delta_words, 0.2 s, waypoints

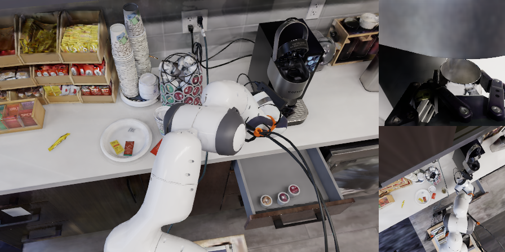R 432 961 813, 79 28 54, 56 0 -83, 69. Camera 1078, -1 81 58, 100 1 0

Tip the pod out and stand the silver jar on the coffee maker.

R down 2 near 2 cw 1 open 16
